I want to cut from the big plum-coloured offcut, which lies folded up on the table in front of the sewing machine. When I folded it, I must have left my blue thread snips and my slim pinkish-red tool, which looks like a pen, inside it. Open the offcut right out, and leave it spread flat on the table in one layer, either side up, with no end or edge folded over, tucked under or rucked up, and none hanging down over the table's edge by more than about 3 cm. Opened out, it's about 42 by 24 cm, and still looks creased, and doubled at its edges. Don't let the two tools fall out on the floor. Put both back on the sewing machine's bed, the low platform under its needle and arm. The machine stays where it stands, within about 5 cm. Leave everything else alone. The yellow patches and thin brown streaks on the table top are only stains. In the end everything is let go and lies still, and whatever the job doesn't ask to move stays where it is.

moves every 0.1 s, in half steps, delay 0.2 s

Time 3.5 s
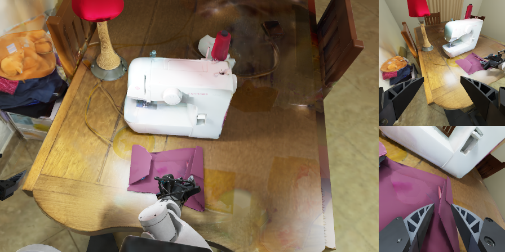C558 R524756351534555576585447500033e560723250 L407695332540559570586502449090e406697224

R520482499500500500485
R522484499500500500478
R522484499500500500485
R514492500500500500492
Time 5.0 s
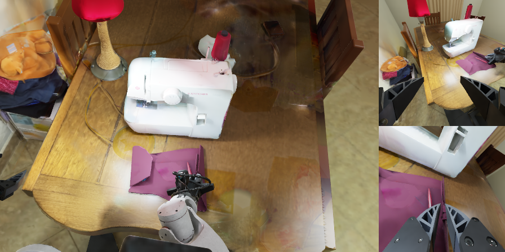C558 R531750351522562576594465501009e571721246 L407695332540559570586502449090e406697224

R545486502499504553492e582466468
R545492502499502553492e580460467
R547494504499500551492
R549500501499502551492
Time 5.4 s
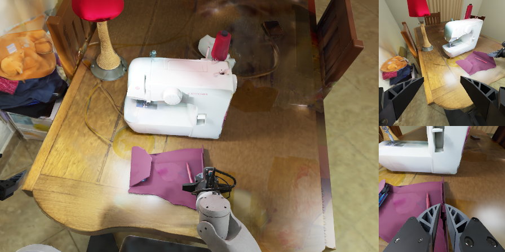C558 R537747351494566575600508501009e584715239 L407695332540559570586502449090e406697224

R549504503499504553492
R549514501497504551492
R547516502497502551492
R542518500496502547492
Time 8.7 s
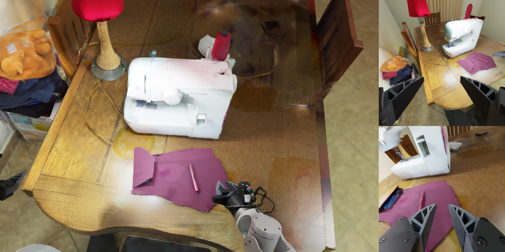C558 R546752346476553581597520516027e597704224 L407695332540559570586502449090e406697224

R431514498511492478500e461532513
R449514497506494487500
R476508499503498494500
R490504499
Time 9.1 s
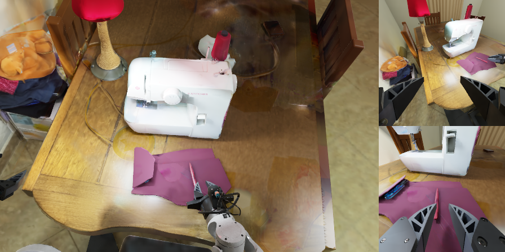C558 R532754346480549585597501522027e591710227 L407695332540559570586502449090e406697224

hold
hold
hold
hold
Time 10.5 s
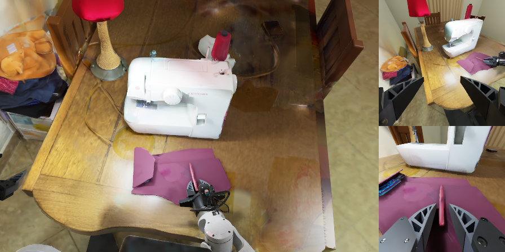C558 R530762350481550585598499522027e586714232 L407695332540559570586502449090e406697224

R500502498498500500488
R500502498500500500490
R500502498500500500491
R500502498500500500490
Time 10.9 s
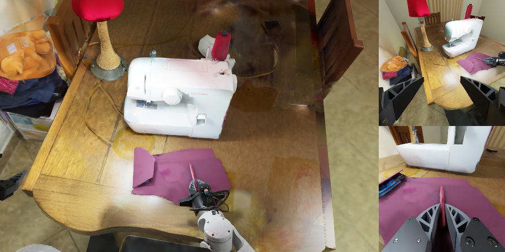C558 R529762350481550585598499522011e586714232 L407695332540559570586502449090e406697224

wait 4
R500478500
R500454500
R490430518500502502491
R480424533
R463424556505504503491
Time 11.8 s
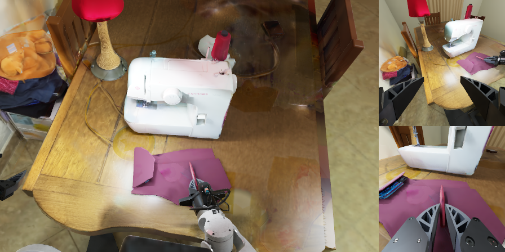C558 R529756350482552583598499522011e585715234 L407695332540559570586502449090e406697224

R457434569505504503491
R453446565
R458452558502504502491e442518559
R466462545e452512545
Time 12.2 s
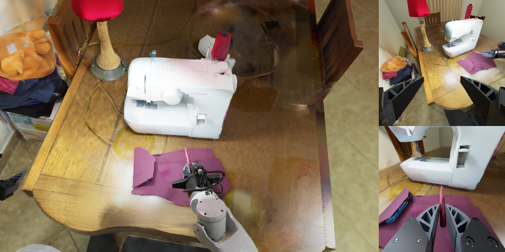C558 R521743362483551585598500520011e577719243 L407695332540559570586502449090e406697224

R472468534
R488484518
R495492507
R500496502
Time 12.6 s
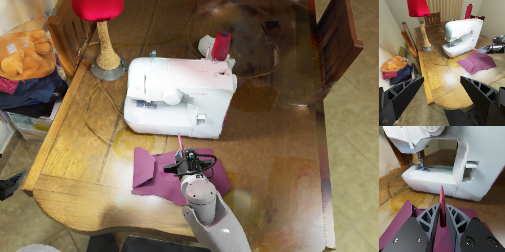C558 R516738368484550585598500518011e570721250 L407695332540559570586502449090e406697224

R500496502
R500496502
R500496502
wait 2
R480498517500504500491
R460498532500506500491
R434498548500508500491
R423500557500510500491
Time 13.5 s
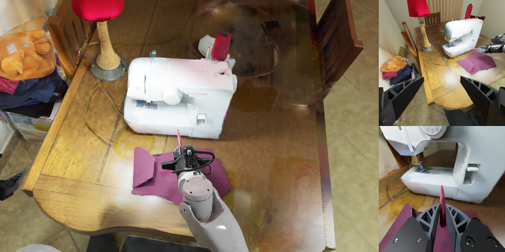C558 R512737372486550586599500516011e564721255 L407695332540559570586502449090e406697224

R414498561500508500491
R416500562500510500491
R429500571500514500491
R442502575500516500491
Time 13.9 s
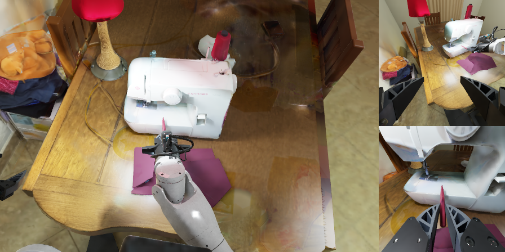C558 R497737385494550587600500507011e547718267 L407695332540559570586502449090e406697224

R465506584500522500491
R482510589498528498491
R492514560498516498491
R494516527
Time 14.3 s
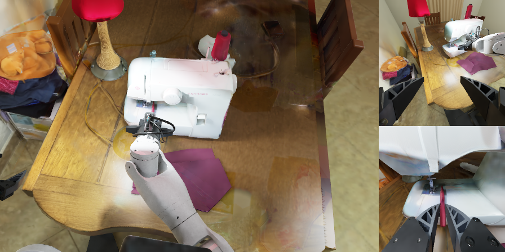C558 R489738403508549587600500491011e533709280 L407695332540559570586502449090e406697224

R504520514e509484521
R501512510e511486521
R505504507
R504504501
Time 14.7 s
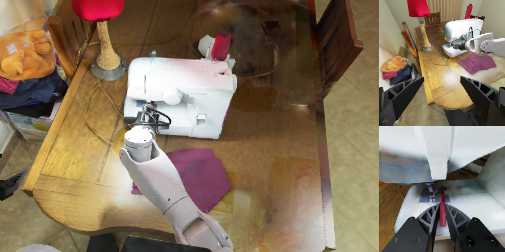C558 R488740407509550586599501490011e528703287 L407695332540559570586502449090e406697224

R504502499500500500514
R504504499500500500511
R502504500500500498507
hold
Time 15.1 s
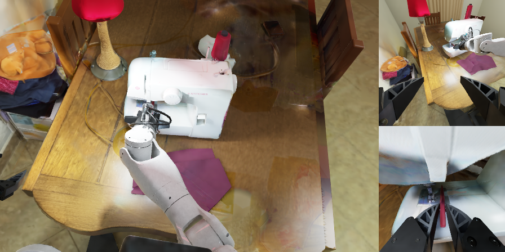C558 R489740407509549586599500489021e529702288 L407695332540559570586502449090e406697224

hold
hold
hold
hold
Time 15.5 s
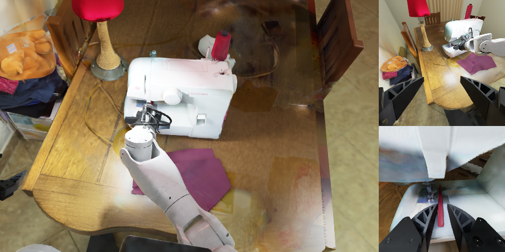C558 R489741407509550586599500490021e529702288 L407695332540559570586502449090e406697224

hold
hold
hold
hold
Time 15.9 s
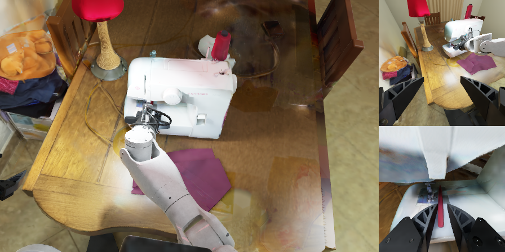C558 R488741407509550586599500490021e529702288 L407695332540559570586502449090e406697224

hold
hold
hold
R495490478500496500500
R490480457500494500500
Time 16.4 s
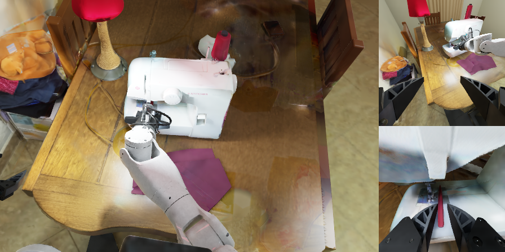C558 R489741407509550586599500490021e530704286 L407695332540559570586502449090e407698224

R497472434500488502500 L521518519497490496495
R507466420500484502500 L542534539495482493495e516510496
R555466414500480502508 L571550557494476489488e522518499
R590466411500476502508 L584568565492468485490
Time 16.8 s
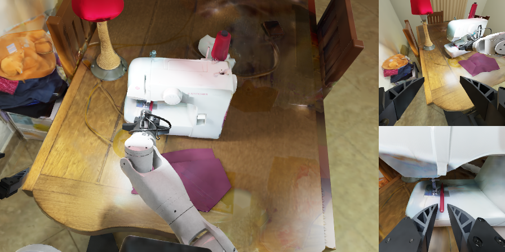C558 R488735394502550586600499498021e538711278 L410698336536558573590499456085e407698224

R621468425500480500513 L594568568492468483487
R624468436500484500509e637512440 L597584575487462482491e478502533
R637468453498492500517 L615600583483456480487e502544572
R642472464494496499514 L630608591483452476491e545586605
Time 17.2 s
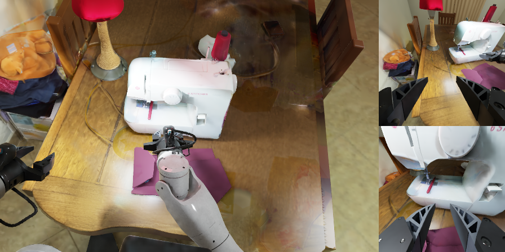C558 R508729378488551585599500514036e561718265 L422707349526557578596491474068e408700225

R645470472494498499520 L647608586482452484489e572602621
R646470474494498497513 L665604580483456492492e593602630
R648472473494500497519e622440461 L680588558486472516492e588586635
R648470473494500497514e625422456 L691570538489486538495e588568637
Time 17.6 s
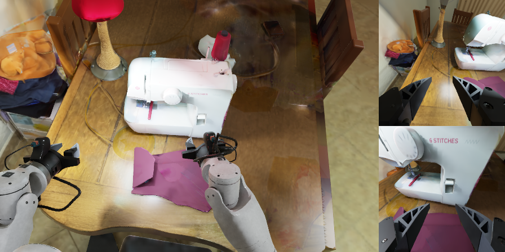C558 R537724371484557581598501518061e584713255 L435722361511561579599483500053e414709238

R640472474495498493517 L687548522493498551494e595554628
R624476477495498495511 L672532514496504555495e610540610
R595484483495500497510 L651524513497508549494
R575486487497502496506e559426474 L631526512498504545495
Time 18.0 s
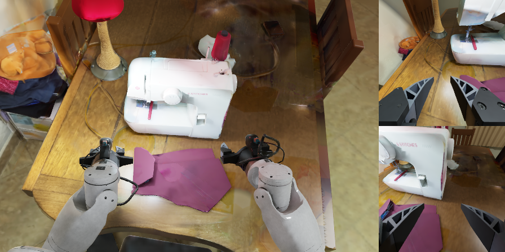C558 R563719365483560578598501521084e603700247 L466735365483565574598517508045e432719257

R535494493e546436485 L622532507496502545493
R518502496 L622536505494504545495e642492522
R499504496 L587542498498502527500e599492498
L557552486497502506500
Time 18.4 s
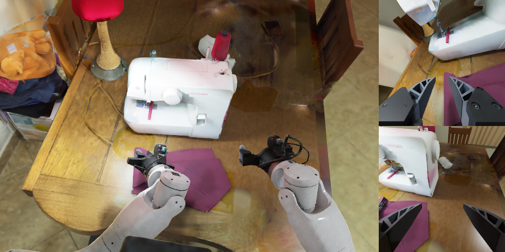C558 R572717364485561577598500520090e612689243 L489742367461557573586551506036e453722268

Re518468501 L521544489
Re521462503 L511532490e515500480
R504500499 L505516495e515500480
L503512492
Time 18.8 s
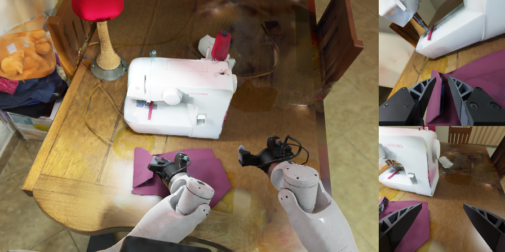C558 R572717364485562577598499520090e614687243 L496750366460555573584554505036e463721267

hold
hold
hold
hold
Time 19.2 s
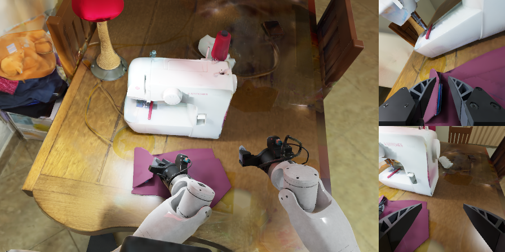C558 R572717364485561577598500520090e615685244 L497751365460556573584553505036e464721265

hold
hold
hold
L492504497
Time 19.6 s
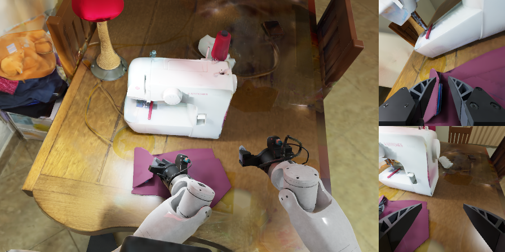C558 R572717364485562577598500520090e615685244 L497751365460556572584553505036e464721265

L485508496
L475514493500498500500
L469516492e488504473
L466516491e487504467
L468520486
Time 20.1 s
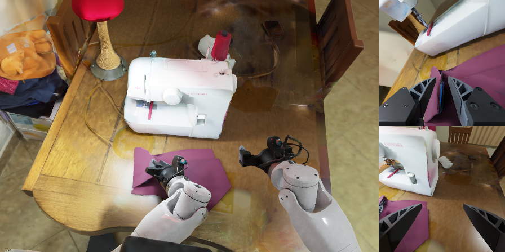C558 R572717364485561577598500520090e615685244 L493753364460556573585553505036e461721263

L475504491500500498494
L477488497500500500494
L482482499500500500484e502500486
L482484499500498500487e504500483
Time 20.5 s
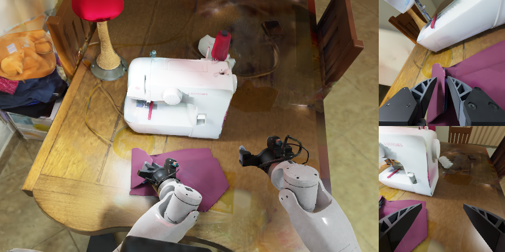C558 R572717364485562577598500520090e615685244 L488754362461557572585553505031e459722259

L485490496498498498476
L488492500500500500481
L494496499500500500492
L496500499500500500493
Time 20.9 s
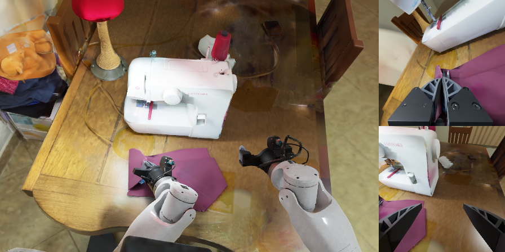C558 R572717364485562577598500520090e615685244 L485751362460557572585553505008e459722257

L498500500500500500493
hold
hold
hold
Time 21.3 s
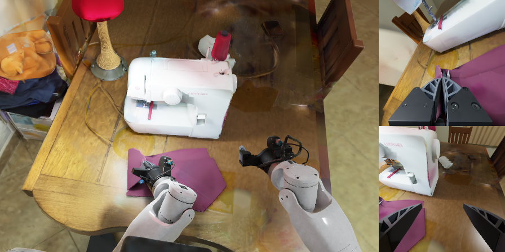C558 R572717364485562577598500520090e615685244 L484751362460557572585553505008e457722256

L492492501502500484493
L486486500504500469493
L471480498504498455493
L465480495502500445493
L457480494504498443493
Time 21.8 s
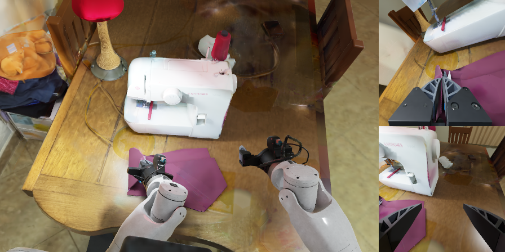C558 R572717364485562577598500520090e615685244 L483749362474563573594533505008e452722253

L455486494504498445493
L453492495504498445493
L451496493504498445493e424478448
L448502491504498445493e428472447
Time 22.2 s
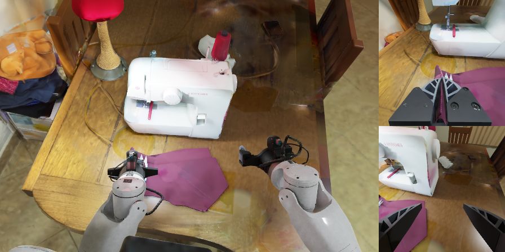C558 R572717364485562577598500520090e615685244 L476745362504566575599488505007e440720243

L447508493503500447493
L448516491500498445493
L449520493502498445493
L454524492501498449493
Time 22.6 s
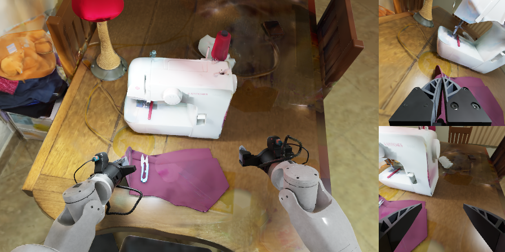C558 R572717364485562577598500520090e615685244 L468744362532555577584446504007e429716234

L459528494500498456494
L471522496501498465494
L477520497501498476494
L488510500498498488514
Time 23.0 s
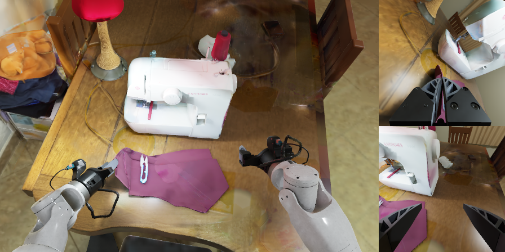C558 R572717364485562577598500520090e615685244 L461748361548540578561421502007e426713230

L494506501498498498510
L500500500500500500506
hold
hold
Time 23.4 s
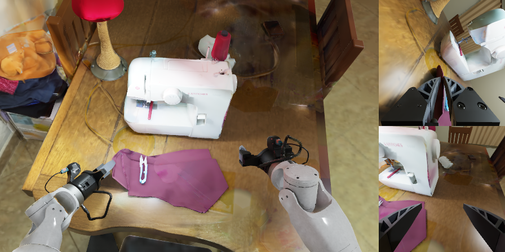C558 R572717364485562577598500520090e615685244 L459750360549538578557418503016e426713230

hold
L492510499501500506509
L482520499500500512509
L477526495498500516506
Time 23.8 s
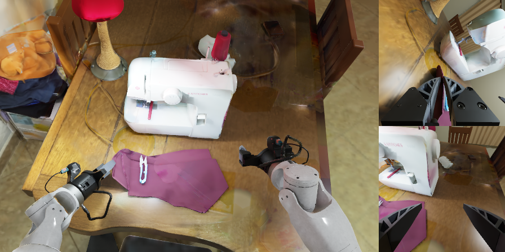C558 R572717364485562577598500520090e615685244 L459750361549538579558419503020e425713230

L475526493497500521500
L472524486495502525500
L467516480498502529500
L464506471499500518500e492482473
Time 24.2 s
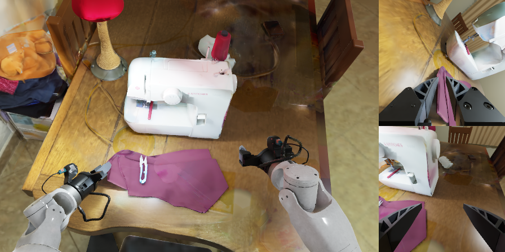C558 R572717364485562577598500520090e615685244 L453755359543546578570428504026e423711229

L462496463e495480464
L467496468
L474500475
L488500486
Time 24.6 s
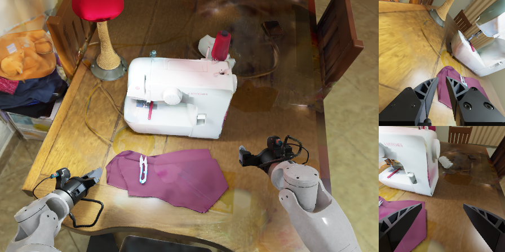C558 R572717364485562577598500520090e615685244 L446754354539549578575434504026e421708224

L495500495
hold
hold
hold
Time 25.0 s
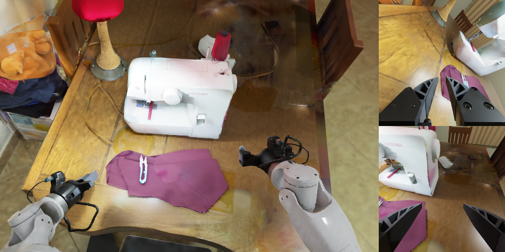C558 R572717364485562577598500520090e615685244 L445754352539550578575434505026e421707222

L520494497503500510507
L538488497505498522507
L566482493506498531511
L580478493510498539508
L590484493509500537506
L590492495509500535500
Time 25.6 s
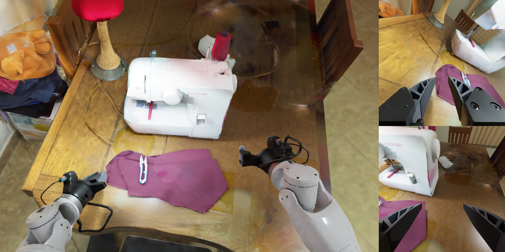C558 R572717364485562577598500520090e615685244 L454751352524553581589455504040e425707221

L591502497509500535500
L593510499509500533500
L587516500506500529500e558528522
L579514501506500527500e560526522
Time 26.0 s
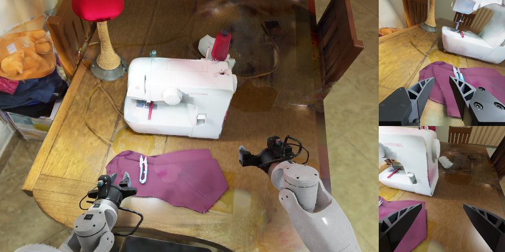C558 R572717364485562577598500520090e615685244 L471752351507553585598482503042e432711223

L561510500505498522500
L547508502504500514500
L525504503503500506500
L510500501
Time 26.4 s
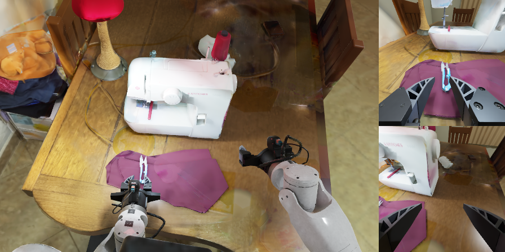C558 R572717364485562577598500520090e615685244 L483755350498550586600499503042e440715226

hold
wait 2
L501510508500502500500
L500518514
L497524523500504502508
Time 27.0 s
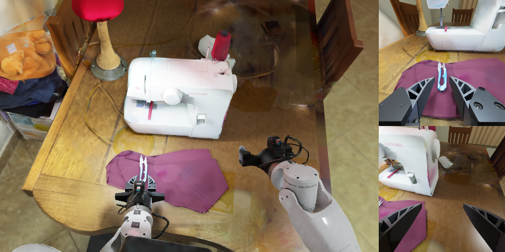C558 R572717364485562577598500520090e615685244 L484756351498550587600499503042e441716228

L497530525500506502508
L497524519
L497514510
L499508504
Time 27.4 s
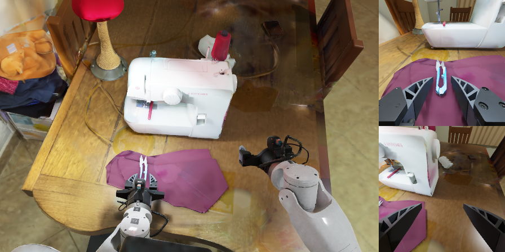C558 R572717364485562577598500520090e615685244 L484761355500550587600500500049e441717231

L498508502
L498504502498500500460
L498502502498500500460
L500500502500500500465
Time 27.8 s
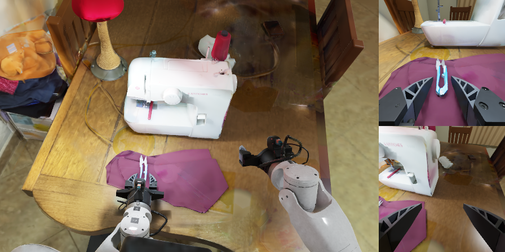C558 R572717364485562577598500520090e615685244 L484762355500550586600501500035e441717232

L500500502500500500480
L500500502500500500481
L500500500500500500481
hold
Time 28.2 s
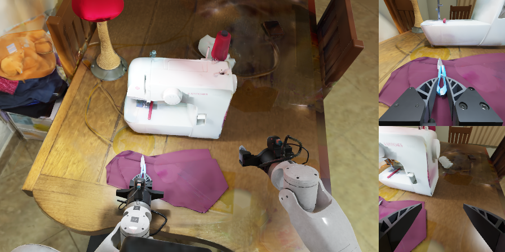C558 R572717364485562577598500520090e615685244 L484762355500550586600501500020e441718232

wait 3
L500474500
L500448500502498498490
L505424522503500494490
L513418537501504490490
L512416557502504488490
L513426563502504486490
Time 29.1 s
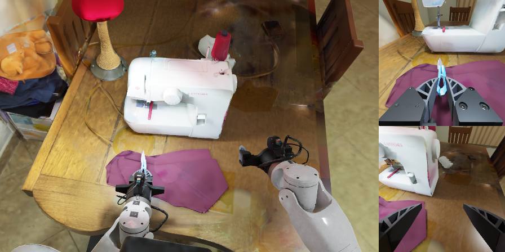C558 R572717364485562577598500520090e615685244 L485750358503551586600497499020e443718234

L509442553504502487490
L508454539505502491490
L505478520
L501488508e512502502
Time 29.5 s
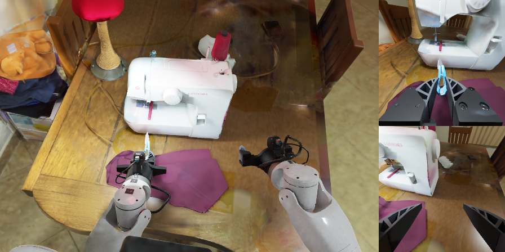C558 R572717364485562577598500520090e615685244 L487739368509550586599489496020e446721241

Le512500496
hold
hold
hold
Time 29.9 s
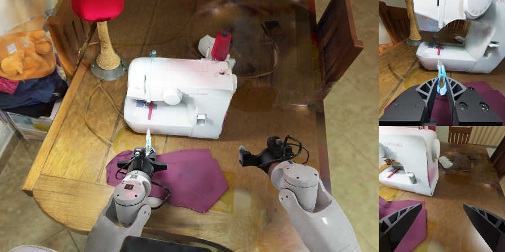C558 R572717364485562577598500520090e615685244 L488738369510549586599488496020e448721243

L509498523499502496490
L521498546499504492490
L533492574500506486490
L541490589499508482490
L530488599500504488490
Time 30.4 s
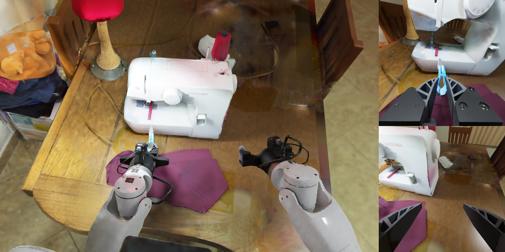C558 R572717364485562577598500520090e615685244 L492739377515550585598483493020e450722250

L520490602501502492490
L514494601
L504498600
L503502568
